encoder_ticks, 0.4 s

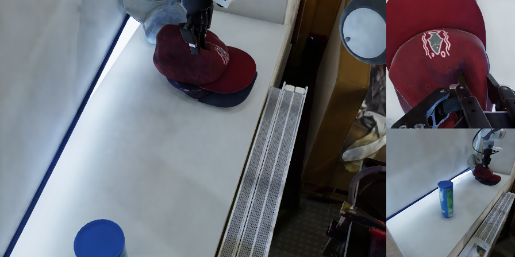R joints -33 54 5 -57 -1 104 -26, 651 -362 149, -8 11 -99, 8 99 10, 28. Camera 349 439 848, 24 -60 -77, -93 -37 0
1671,2659,2109,1395,2033,3229,1755,28

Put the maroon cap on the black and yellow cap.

1670,2660,2108,1396,2036,3228,1755,55
